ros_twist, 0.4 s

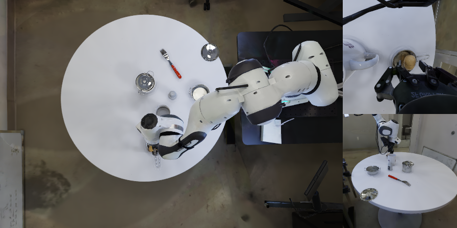R 630 284 53, -3 34 -94, 0 94 34, 62. Camera 548 218 1430, 0 -7 -100, -100 2 0

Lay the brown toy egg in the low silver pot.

twist: {linear: {x: 0.001, y: 0.011, z: -0.026}, angular: {x: -0.01, y: 0.01, z: 0.01}}
gripper: {position: 0.062}
